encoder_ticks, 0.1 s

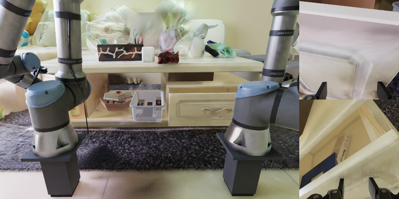R joints -132 -119 -148 31 141 -1, 346 -562 172, 77 34 -53, -11 -75 -65, 41. L joints -10 -84 -148 -54 42 111, 370 526 196, 69 -32 -65, -42 -91 0, 76. Camera -570 -3 493, 94 1 -33, 0 -100 -1
548,690,359,2397,3648,2042,41,1931,1097,360,1433,2531,3310,76

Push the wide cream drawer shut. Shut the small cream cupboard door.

568,683,373,2410,3637,2069,40,1903,1095,335,1511,2513,3239,76
